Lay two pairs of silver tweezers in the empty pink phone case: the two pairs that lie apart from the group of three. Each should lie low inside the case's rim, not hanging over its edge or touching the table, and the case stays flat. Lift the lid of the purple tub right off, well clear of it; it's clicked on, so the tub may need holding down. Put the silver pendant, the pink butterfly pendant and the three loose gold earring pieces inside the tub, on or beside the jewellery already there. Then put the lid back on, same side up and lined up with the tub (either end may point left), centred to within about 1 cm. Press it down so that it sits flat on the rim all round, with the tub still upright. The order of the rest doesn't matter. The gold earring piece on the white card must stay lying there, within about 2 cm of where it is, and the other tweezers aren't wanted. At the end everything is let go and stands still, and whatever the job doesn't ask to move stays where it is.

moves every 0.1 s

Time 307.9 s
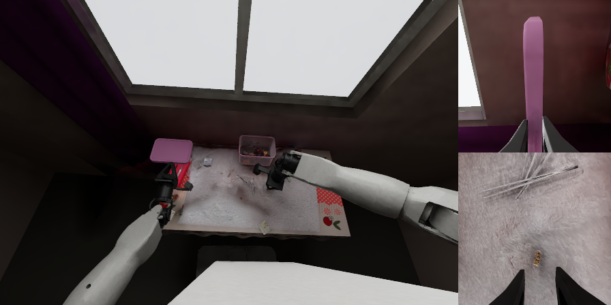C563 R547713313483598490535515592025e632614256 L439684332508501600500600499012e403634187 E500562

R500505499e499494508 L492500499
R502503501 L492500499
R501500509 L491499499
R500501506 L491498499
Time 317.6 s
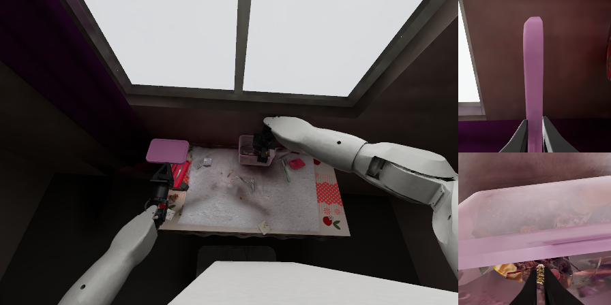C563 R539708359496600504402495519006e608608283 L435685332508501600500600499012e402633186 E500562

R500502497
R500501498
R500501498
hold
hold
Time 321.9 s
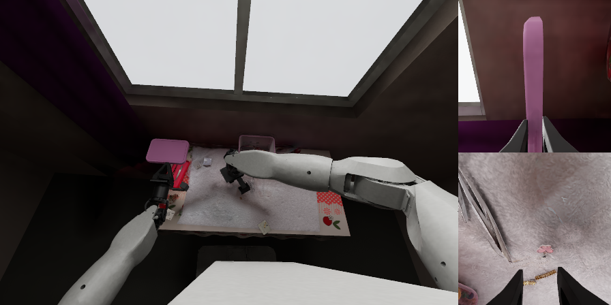C563 R506714325502600505412504453027e596617281 L435685332508501600500600499012e402633186 E500562

R497507497
R497506498
R498505499
R499503498
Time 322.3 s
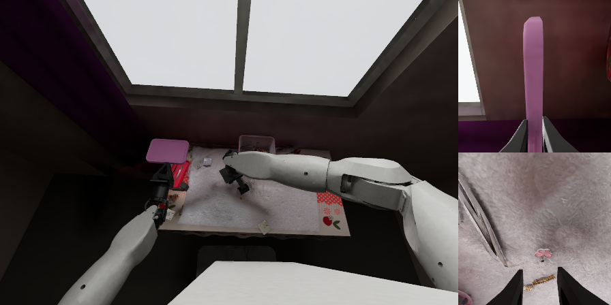C563 R505715325502600505412504452027e594617280 L435685332508501600500600499012e402633186 E500562

R499501498
R499500498
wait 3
R498504499
R497508499
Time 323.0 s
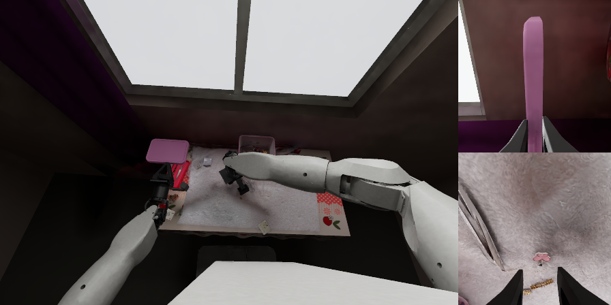C563 R505717325502600504412504452027e593618280 L435685332508501600500600499012e402633186 E500562

R498510499
R498509499
R499507500
R500506500
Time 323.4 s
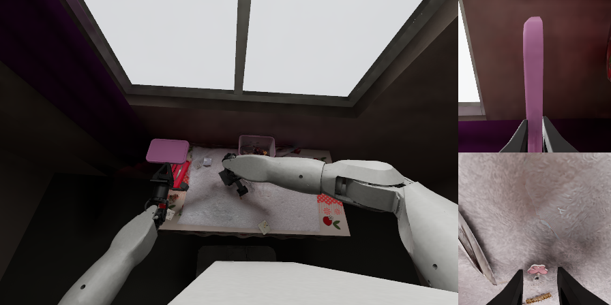C563 R504721324502600504412504452027e591619279 L435685332508501600500600499012e402633186 E500562

R500506500
R501507500e497506494
R500505500e498506494
R501505498
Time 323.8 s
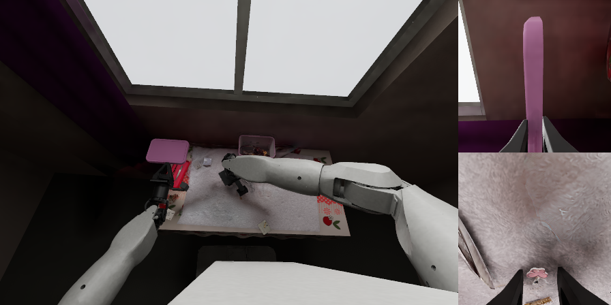C563 R504721324502600504413504451027e590621279 L435685332508501600500600499012e402633186 E500562

R501504500
R501504500
R501504500
R501504500
R501504500
R501504500
R501504500
R501504500496501501500
R501504500493501502500
R501504500495502501500
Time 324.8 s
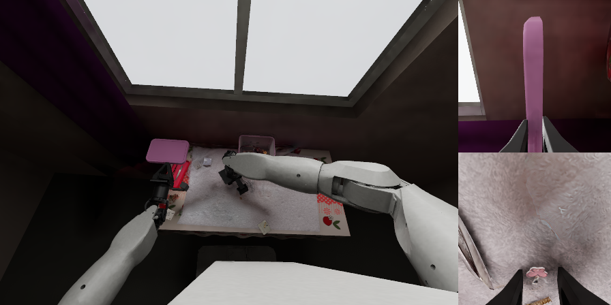C563 R504721324501600499413501450028e590620279 L435685332508501600500600499012e402633186 E500562

R501504500
R501505500
R501505500
R502505499
R501504499
R501504500
R501505500
R501504499504501500495
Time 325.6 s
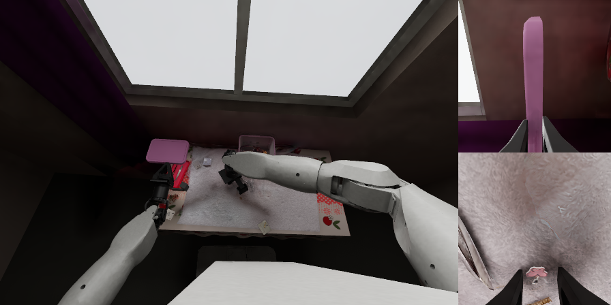C563 R504721325502600498413500451027e589620279 L435685332508501600500600499012e402633186 E500562

R501504500507501499495
R501504499505501499491
R501504497501501500491
R502504497500501500491
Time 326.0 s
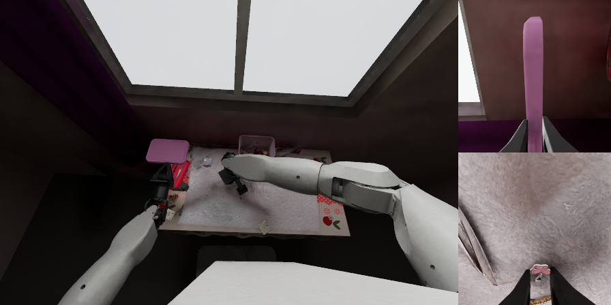C563 R504721326503600504413505451015e590621279 L435685332508501600500600499012e402633186 E500562

R501504496499501501493
R500504495499501501493
R500504496499501501495
R500504496499501501505
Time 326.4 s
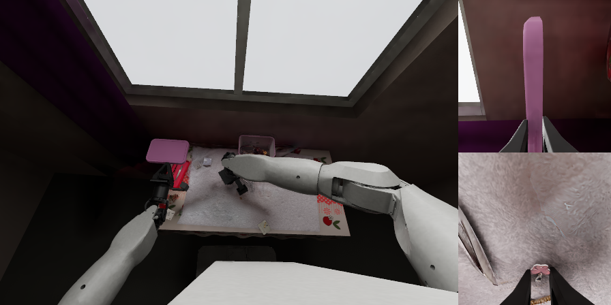C563 R504722326503600504413505451015e590621279 L435685332508501600500600499012e402633186 E500562

R500504496
R500504496
R500504496
R503483500500504502509
R507463505500507504500
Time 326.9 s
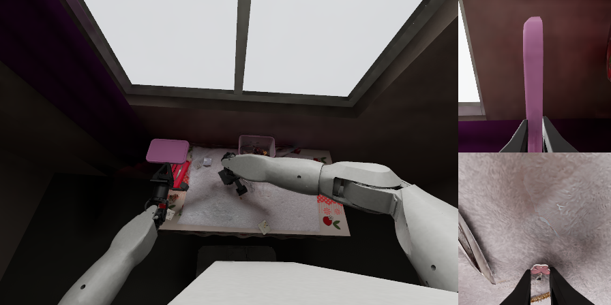C563 R504721325503600503412504452015e590621279 L435685332508501600500600499012e402633186 E500562

R514451517501510506500
R523451533504514507500
R528452538504517507500
R528454532503516507500
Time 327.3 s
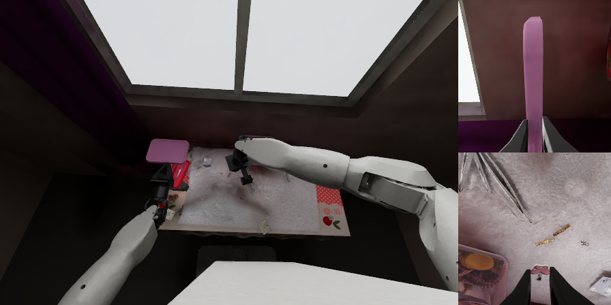C563 R509702333493600506405495469015e603615278 L435685332508501600500600499012e402633186 E500562

R526463530502516507500e530478503
R526471532502516507500e525481502
R526481536502516506500
R527489536501517506500
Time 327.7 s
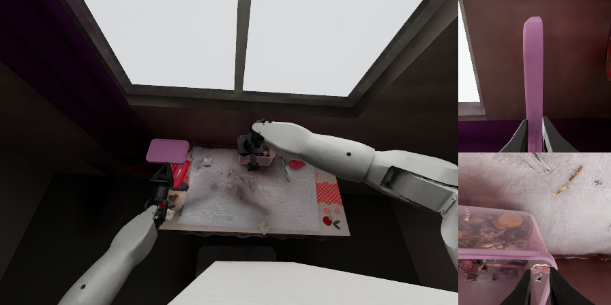C563 R519689347483598512401484493015e613610278 L435685332508501600500600499012e402633186 E500562

R519497521500511504500
R517501519500511504500
R519503523500514505500
R517502520500511504500
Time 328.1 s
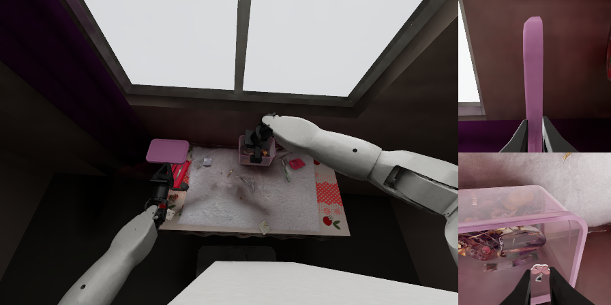C563 R525690355479597516403478509015e614610277 L435685332508501600500600499012e402633186 E500562

R514514513497507498500
R510525510494505494500
R504522507495503494500
R495517501496500496500
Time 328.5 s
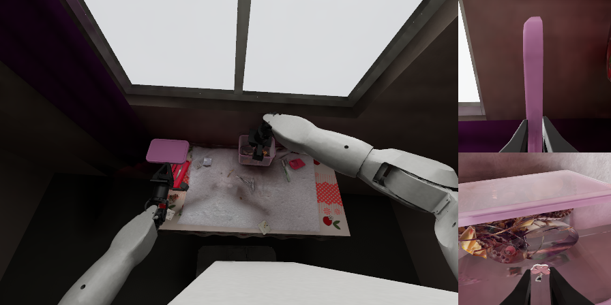C563 R531697359486598512403485517015e610611278 L435685332508501600500600499012e402633186 E500562

R496515500496500496500
R500515501497501495500
R500512500497500496500
R499508500498500497500
